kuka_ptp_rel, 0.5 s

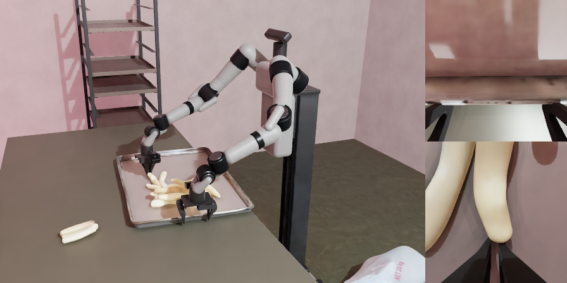R joints -38 11 -36 -59 -42 12 -73, 565 -102 22, 2 13 -99, 99 15 4, 7. L joints -36 46 -36 -62 -21 -10 -69, 493 353 23, -1 -16 -99, -100 7 0, 89. Camera 931 1690 836, -33 -88 -34, -94 35 0

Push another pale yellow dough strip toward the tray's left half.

R: PTP_REL {A1 0.29, A2 -2.64, A3 -1.92, A4 -0.77, A5 -0.58, A6 3.79, A7 -0.06}
R: GRIP(8.6)
L: GRIP(89.3)
